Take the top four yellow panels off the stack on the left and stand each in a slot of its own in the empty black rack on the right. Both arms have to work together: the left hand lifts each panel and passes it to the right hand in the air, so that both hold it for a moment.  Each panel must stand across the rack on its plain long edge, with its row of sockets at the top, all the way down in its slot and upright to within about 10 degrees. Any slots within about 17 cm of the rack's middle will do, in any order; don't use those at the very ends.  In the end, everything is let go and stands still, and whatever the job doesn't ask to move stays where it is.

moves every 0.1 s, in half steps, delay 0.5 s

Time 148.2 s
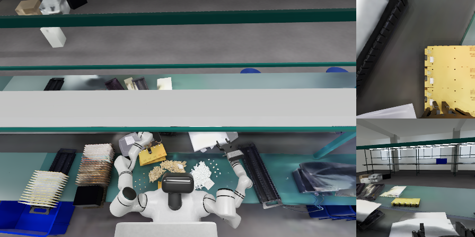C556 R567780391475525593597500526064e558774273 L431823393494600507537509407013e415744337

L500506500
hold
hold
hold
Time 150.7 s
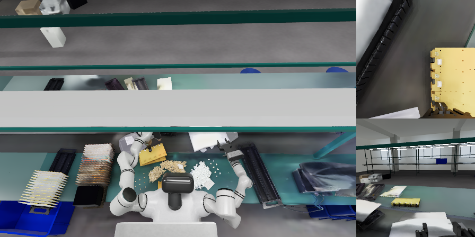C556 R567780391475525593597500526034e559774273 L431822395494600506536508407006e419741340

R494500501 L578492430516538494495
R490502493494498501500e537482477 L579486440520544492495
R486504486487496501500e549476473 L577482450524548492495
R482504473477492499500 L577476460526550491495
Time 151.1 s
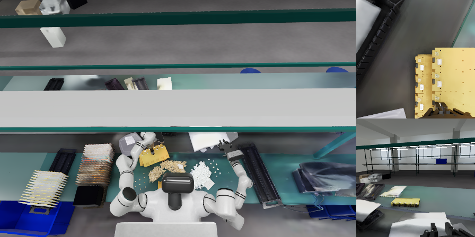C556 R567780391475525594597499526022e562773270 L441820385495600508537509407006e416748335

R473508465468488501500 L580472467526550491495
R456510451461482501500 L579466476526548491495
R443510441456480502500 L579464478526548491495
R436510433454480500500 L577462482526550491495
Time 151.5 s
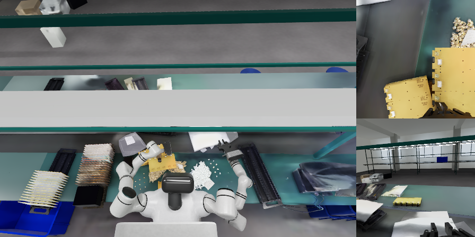C556 R565780390473529592596503527022e567771269 L458817373504597524506523403006e414756328

R434510429455480499500 L572462483526550491495
R430512424457480500500 L565464486528550490495
R429512423457480503500 L563466485528550490495
R429512423457480503500 L555468482527548492495
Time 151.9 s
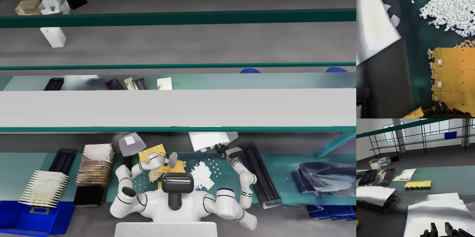C556 R556782381463551577593516534022e579764271 L475810367522590537473542413006e411759324

R427510425457480503500 L551470478526550491495
R427510425457482503500 L541478475526552491495
R429512426456482504500 L534484475527550489495
R431514430455480506500 L523490477523542491495
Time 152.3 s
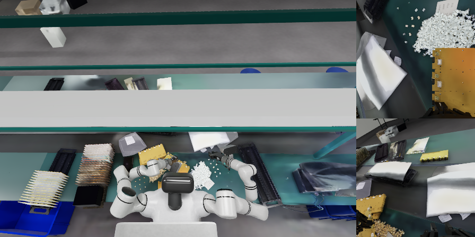C556 R542784366453571552588531537022e590756282 L490802363543580541448560439006e407758323

R432514433453480505500 L513496480519536493495
R440514446458484505500 L508498484515528496495
R450514457463486504500 L503500488511520495495
R461518469472490503500 L502500489507514497495
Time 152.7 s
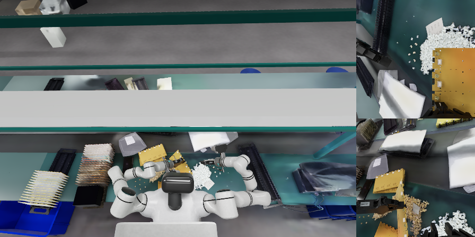C556 R527786350446581521582545535022e593751297 L501796358564568535435573477006e399755321

R465518477479492503500 L500502493503508499495
R476518486488496504500
R483516493494498501500
R492512497
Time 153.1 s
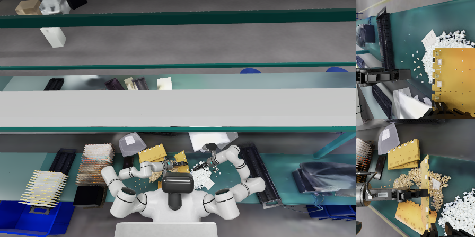C556 R515789339443581490576558529022e589749309 L504795354574561527436577500006e392750320

R497506498
R501504498
R501504498
hold
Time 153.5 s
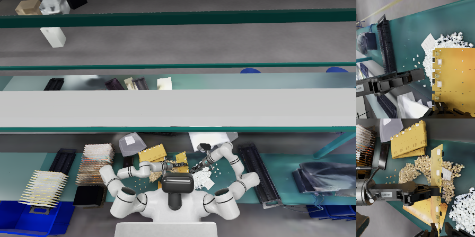C556 R510792337442579480574561527022e584750314 L504796353575561526436577503006e391748320

hold
hold
hold
hold
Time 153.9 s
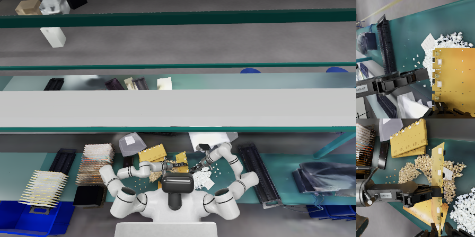C556 R509793337442579480574561527022e584751314 L504796353575561526436577504006e390748320

R493510500
R486520500500502500500
R480526501
R480524501
R483518501502500501491
R487514501502500501491
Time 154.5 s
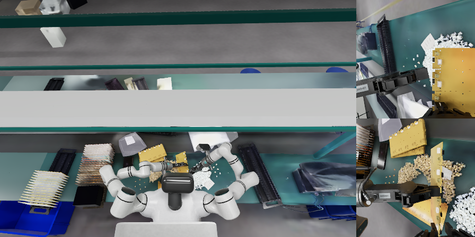C556 R509794337442579480575561526022e584751314 L504796353575561526436577504006e390748320

R493506500500500500480
R497502501500500500485
R499500502500498500493
R499500502500498500494
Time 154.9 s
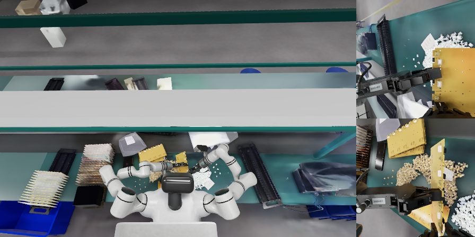C556 R506798337442579481575561525020e582753314 L504796353575561526436577504006e390748320

R500500500500500500494
hold
hold
hold
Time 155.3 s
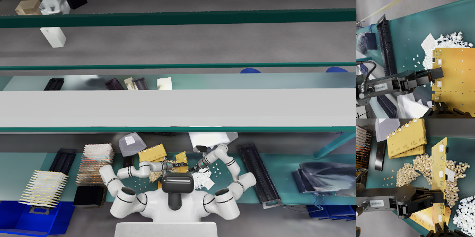C556 R505799337442579480575562525006e581754313 L504796353575561526436577504006e390748320

hold
L500500500500500500514
L500500500500500500507
L500500500500500500505
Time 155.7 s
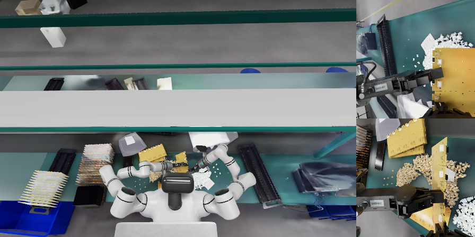C556 R505799337442579480575562525006e581754314 L504796353575561526436577504006e390748320

hold
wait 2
L483496503
L469492506498496499500
R514500500504494498494 L455502520492480502500
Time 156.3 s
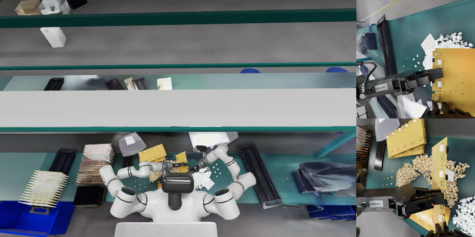C556 R505799337442579480575561525006e581754314 L504796353575561526436577504013e390748319

R529498500505490496494 L448512530486468503500
R554498498507480490494 L441522542483456503500
R571498495510470485494 L436528546481448504500
R598494493512464482494 L432534548478448504500
R617492494514460483494 L428534550478450504500
R629494497512464482494 L422536551478450504500
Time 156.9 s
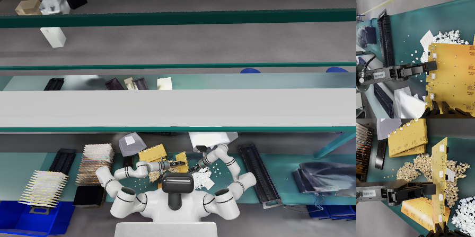C556 R507799337443580480574561529006e582752314 L496796357571563531436576492013e387748316

R632492497512466482494 L422536549478450504500
R634492498512468482494e549436480 L421534546479448506500
R636492502511470483494e548430475 L420530545481450504500
R639492508511472483494 L420528540479450503500
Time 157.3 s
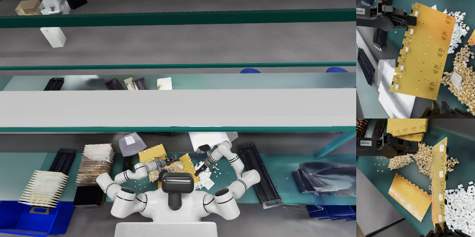C556 R526798335458587474568549554006e587745315 L482802367555571545444571457013e389754311

R638492510509472482494 L417528538478448504500
R636492512509472482494 L425524534478450504500
R637492515511472483494e526444472 L423520533479450506500
R638492517511474483494e523444472 L429518527478450504500
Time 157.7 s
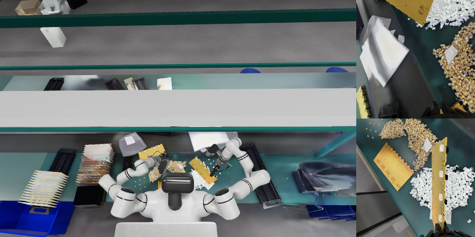C556 R552797335474593474555537575006e595735312 L465808377534579550464561429013e393757311

R638490520512474482494 L433518525478448504500
R637490522511472483494 L451514520482454502500
R636492523511472483494 L464510514483462503500
R634492527512472482494 L476506511486470503500
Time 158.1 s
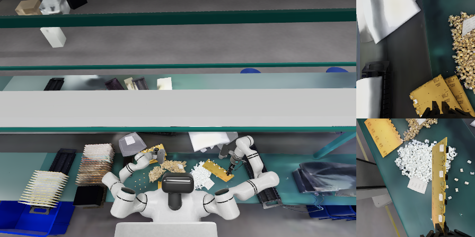C556 R578796337489597477538525589006e601725307 L447814385513588546494547412013e397757316

R631494527511470483494 L484504509490478501500
R629494531512468482494 L489504505493486500500
R626494531513466480494 L492504502494490501500
R614498528511470483494
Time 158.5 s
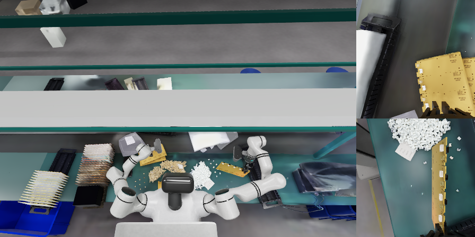C556 R605794343504599485518514597006e604718303 L434817389496594534524534409013e403755324

R601500525509476487494
R577504522506488492494
R557506519502496497494
R532508514
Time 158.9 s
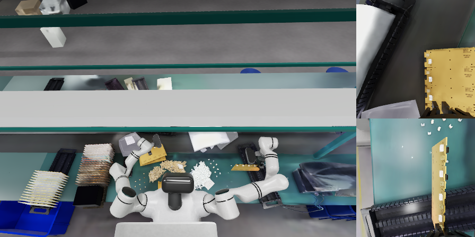C556 R631793350518598498492504600006e605715302 L431818391492596528535529411013e406753328

R514508507
R505506503
R504502501
R503500499
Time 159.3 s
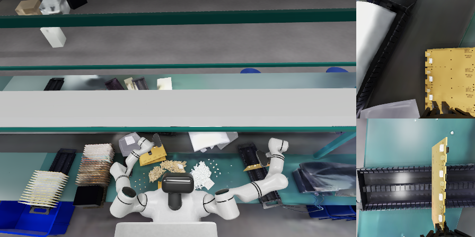C556 R648794354523597504480500598006e604716304 L431818391491596528536529411013e407753328

R502498497
R502498497
R505498496
R505498496
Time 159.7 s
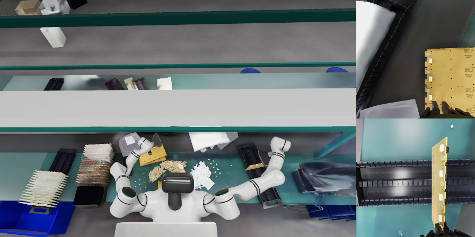C556 R649795356523597505480500598006e603716307 L431818391491596528536529411013e407753328

hold
hold
hold
hold
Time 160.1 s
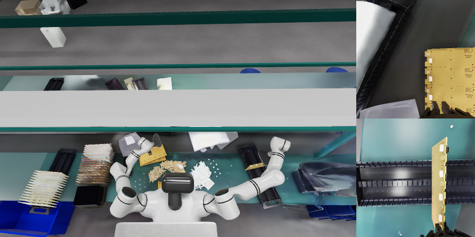C556 R650796355523597505480500598006e603716307 L431818391491596528536529411013e407753328

R499504497 L500510500494500498500
R499508494 L499520502489500498500
R500516493 L501526517480500494500
R497524493500502500494 L501532527471500490500
R495524497 L503510528475498491500
R498518499 L506490523483498493500
R500510500 L505496518493500496500
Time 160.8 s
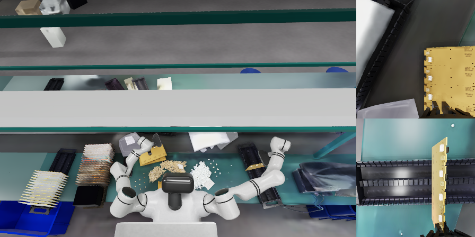C556 R650796355524597504480501598007e603717307 L431820390492597524536525410013e409750331

R498506499 L503504514
R497504501 L499508504
L501508503
L502504504
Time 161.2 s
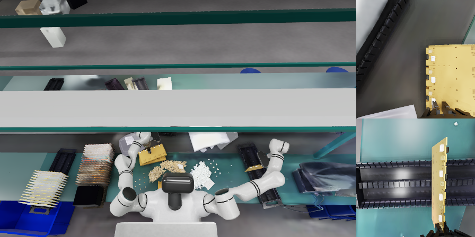C556 R650799354524597504481501598006e603718305 L430824393497600504537505407013e416743338

hold
hold
hold
hold
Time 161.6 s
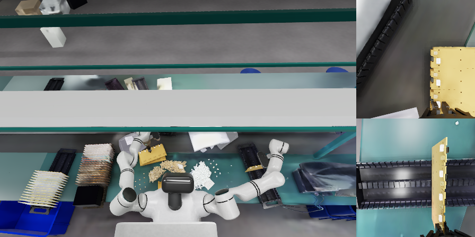C556 R650800354524597504481501598007e603719305 L430825395498600504538505407013e419740341

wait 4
R500500500502498501494
L500500500500500500487
L500500500500500500487
L498500499500500500494
L498500499500500500495
L498500499500500500495
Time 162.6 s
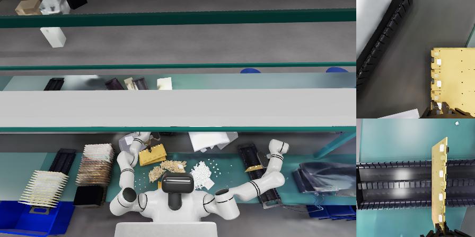C556 R649800354523597504480500598006e603719305 L430825395498600505537505407013e419740341

hold
R500502500
hold
R500504500
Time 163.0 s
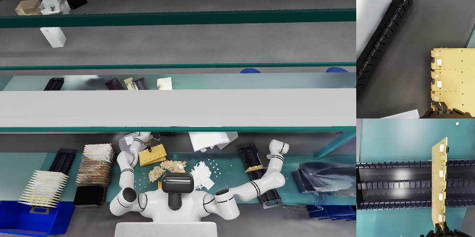C556 R650800354523597505480500598006e603719305 L431825396498600505537505407006e419740341

R500504500
R498504499
R498504499
R498506499
R500506500
R500504500
R500504500
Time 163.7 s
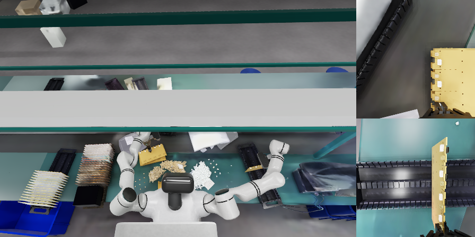C556 R650800354523597505480500598006e603719305 L431825395498600505537505407006e419740341

hold
hold
hold
hold
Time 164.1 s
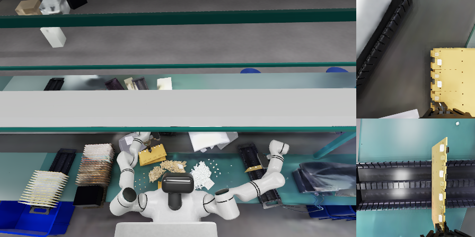C556 R650801354523597505480500598006e603719305 L431825395498600505537505407006e419740341

hold
hold
hold
R498502499
R500504500
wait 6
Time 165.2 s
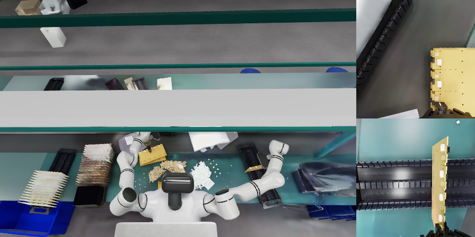C556 R650802354524597505480500598007e603720305 L431825395498600505537505407006e419740341

R497492501
R497482498498502499494
R502482501
R509486504500498493494
R511494502500498493494
R513496499
R513496499
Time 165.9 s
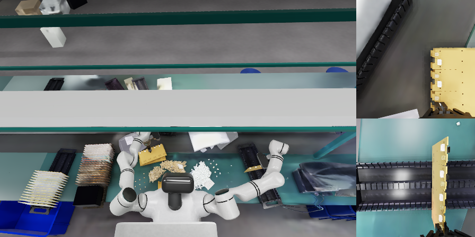C556 R648801354522597504481501598006e603719305 L431825395498600505537505407006e419740341

R510496499
R510494499
R509494501
R509494501
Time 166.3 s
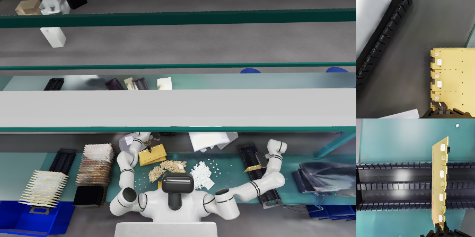C556 R648801354524597504479501598006e603719305 L431825395498600505537505407006e419740341

R507494500
R504496501
hold
hold
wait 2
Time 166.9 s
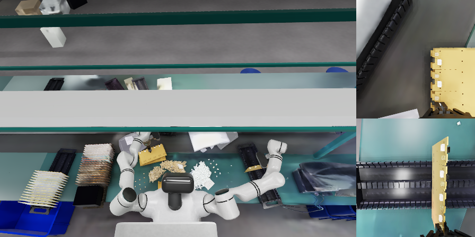C556 R649800354525597504480501598006e603719305 L431825395498600505537505407006e419740341

hold
R500500500500502500494
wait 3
R498502499
R498504499
R498504499
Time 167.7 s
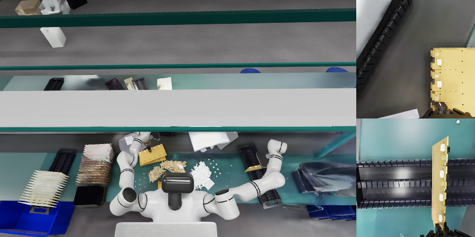C556 R650800354526597504480501598006e603719305 L431825395498600505537505407006e419740341

R500504500
R500504500
R500504500
R500504500
R500504500
R500504500
R500504500
R500504500
